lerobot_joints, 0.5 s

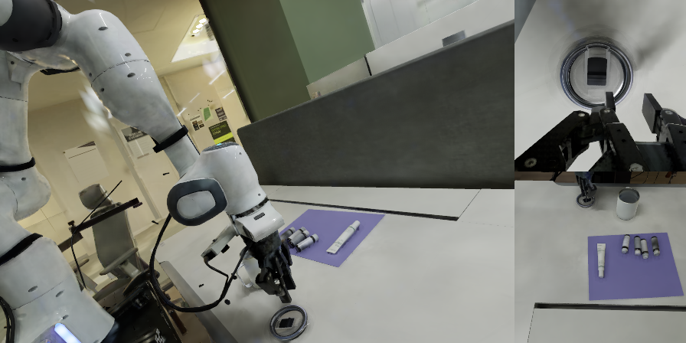R joints -28 32 0 -144 5 177 25, 387 -217 62, 2 -2 -100, 85 52 1, 34. Camera 169 -671 429, 49 85 -19, 76 -53 -39
{"j1.pos": -27.9, "j2.pos": 32.2, "j3.pos": 0.1, "j4.pos": -143.9, "j5.pos": 4.7, "j6.pos": 176.5, "j7.pos": 25.1, "grip.pos": 38}

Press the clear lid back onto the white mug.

{"j1.pos": -31.8, "j2.pos": 28.0, "j3.pos": 1.1, "j4.pos": -147.7, "j5.pos": 4.1, "j6.pos": 174.4, "j7.pos": 22.7, "grip.pos": 37}
